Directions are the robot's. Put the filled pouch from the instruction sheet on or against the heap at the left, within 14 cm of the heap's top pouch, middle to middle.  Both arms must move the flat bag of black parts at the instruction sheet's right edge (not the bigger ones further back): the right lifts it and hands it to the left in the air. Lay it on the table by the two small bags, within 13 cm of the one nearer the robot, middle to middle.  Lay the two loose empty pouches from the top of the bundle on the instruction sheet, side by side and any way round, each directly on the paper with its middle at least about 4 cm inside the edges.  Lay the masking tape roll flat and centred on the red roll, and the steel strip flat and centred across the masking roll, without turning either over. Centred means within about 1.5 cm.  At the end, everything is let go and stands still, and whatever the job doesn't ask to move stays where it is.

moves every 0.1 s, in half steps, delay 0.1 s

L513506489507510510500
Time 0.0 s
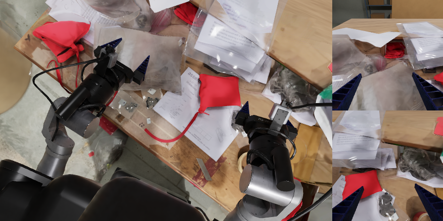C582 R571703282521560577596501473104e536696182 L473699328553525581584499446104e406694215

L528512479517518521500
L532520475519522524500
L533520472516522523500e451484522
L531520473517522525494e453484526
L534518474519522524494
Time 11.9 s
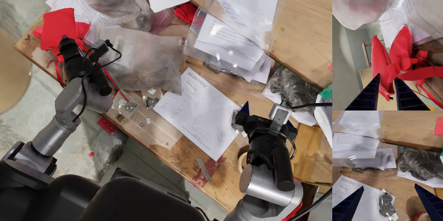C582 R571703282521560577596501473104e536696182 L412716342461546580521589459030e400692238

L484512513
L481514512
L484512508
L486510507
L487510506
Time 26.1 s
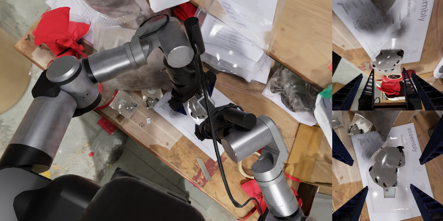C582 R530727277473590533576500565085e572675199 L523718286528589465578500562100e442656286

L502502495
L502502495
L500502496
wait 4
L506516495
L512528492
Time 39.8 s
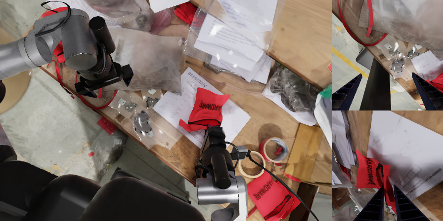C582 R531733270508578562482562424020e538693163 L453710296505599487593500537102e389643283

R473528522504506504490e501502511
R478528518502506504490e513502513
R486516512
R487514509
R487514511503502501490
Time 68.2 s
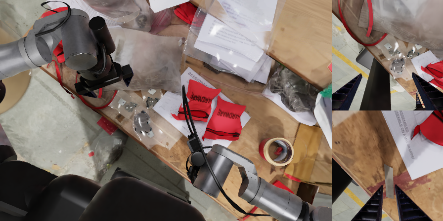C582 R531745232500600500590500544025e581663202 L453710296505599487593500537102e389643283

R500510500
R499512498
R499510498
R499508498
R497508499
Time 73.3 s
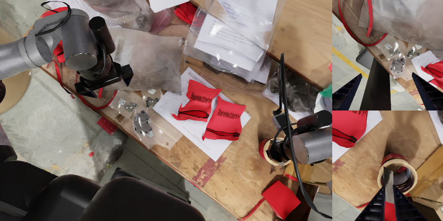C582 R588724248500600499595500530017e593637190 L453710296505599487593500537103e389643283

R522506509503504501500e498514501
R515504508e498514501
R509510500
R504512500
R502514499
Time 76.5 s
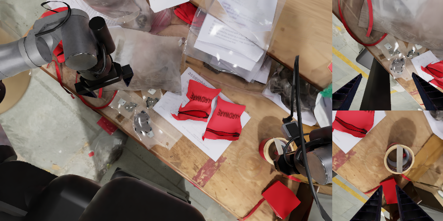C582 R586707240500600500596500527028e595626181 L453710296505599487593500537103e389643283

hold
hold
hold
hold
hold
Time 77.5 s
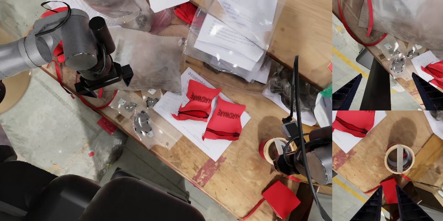C582 R586707240500600500596500527028e595626181 L453710296505599487593500537103e389643283

hold
hold
hold
hold
hold
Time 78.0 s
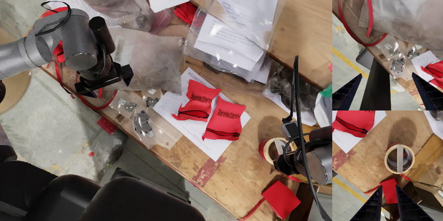C582 R586707240500600500596500527028e595626181 L453710296505599487593500537103e389643283

done
